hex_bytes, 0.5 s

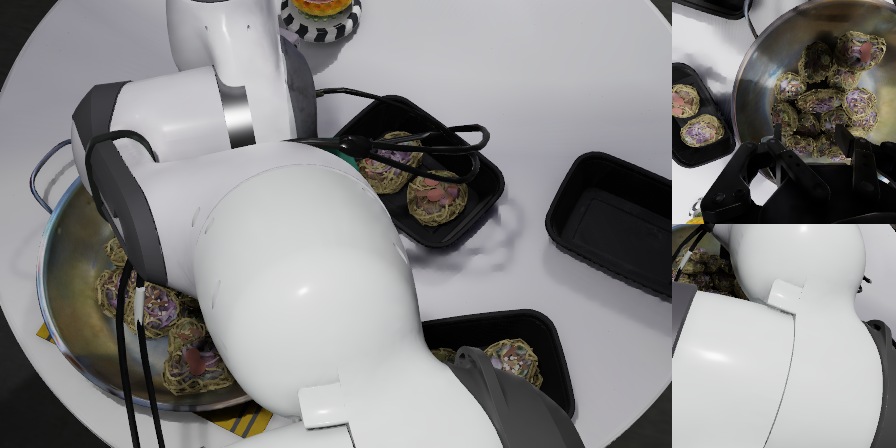R -90 948 518, 0 100 -4, -91 -1 -42, 65. Camera 1105, 0 88 47, 100 0 0

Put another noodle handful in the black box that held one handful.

5B29F67CA80A7CD70B430
